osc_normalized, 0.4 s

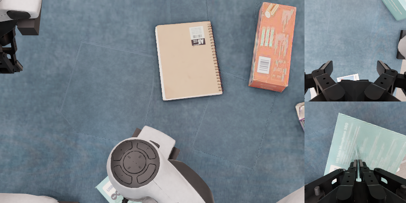R 96 14 130, 0 0 -100, -43 -90 0, 4. L 328 246 318, -1 -1 -100, -100 -2 1, 85. Camera 14 -13 1020, 29 1 -96, 3 -100 0

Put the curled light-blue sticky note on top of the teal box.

[0.000, -0.004, 0.057, 0.006, -0.002, -0.001, -0.63, 0.000, 0.000, 0.000, 0.000, 0.000, 0.000, -1.00]
